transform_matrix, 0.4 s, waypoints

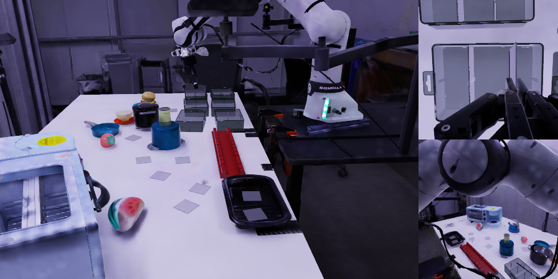R 487 -492 90, -23 0 -97, -5 100 1, 7. Camera 500 1313 534, -4 -92 -38, -100 5 0
matrix: -0.972 -0.047 -0.230 0.487 -0.048 0.999 0.000 -0.492 0.229 0.011 -0.973 0.090; gripper: 0.007

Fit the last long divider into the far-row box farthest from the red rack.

matrix: -0.963 -0.062 -0.262 0.478 -0.059 0.998 -0.017 -0.497 0.263 -0.001 -0.965 0.087; gripper: 0.000
